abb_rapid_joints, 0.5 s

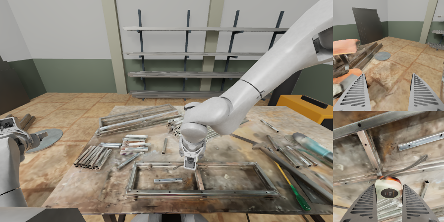R joints 36 -21 -138 -136 -10 -39 56, 225 -91 84, 48 -13 -87, 23 97 -1, 71. L joints 82 3 -40 -133 0 73 1, 242 658 162, 67 60 -44, 66 -75 -3, 119. Base. Camera -240 26 565, 89 0 -46, 0 -100 1
T_ROB_R: MoveAbsJ [35.6,-21.3,-138.0,-135.6,-10.1,-39.1,56.0], vmax, fine, tool0;
T_ROB_R: g_MoveTo 71.4;
T_ROB_L: MoveAbsJ [82.0,3.1,-39.9,-133.3,0.2,73.0,1.4], vmax, fine, tool0;
T_ROB_L: g_MoveTo 119.0;
Set_base [0.0,0.0,0.0];

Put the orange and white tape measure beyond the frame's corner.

T_ROB_R: MoveAbsJ [38.0,-27.7,-143.4,-135.7,-10.0,-38.5,54.8], vmax, fine, tool0;
T_ROB_R: g_MoveTo 30.4;
Set_base [-0.1,-0.1,0.0];
